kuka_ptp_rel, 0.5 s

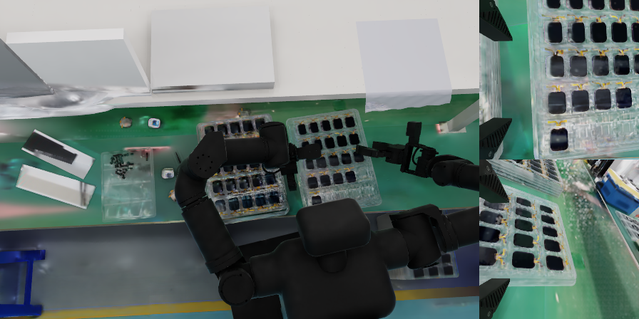R joints -6 -105 57 -123 -114 -8 17, 368 -320 64, 55 55 -62, 13 -80 -59, 108. L joints 73 164 63 -109 84 52 -9, 334 -45 59, 1 -20 -98, -99 12 -3, 108. Camera 20 222 1492, 27 -6 -96, -22 -98 0

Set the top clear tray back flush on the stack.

L: PTP_REL {A1 1.01, A2 1.26, A3 1.34, A4 0.60, A5 1.98, A6 0.45, A7 1.11}
L: GRIP(107.5)
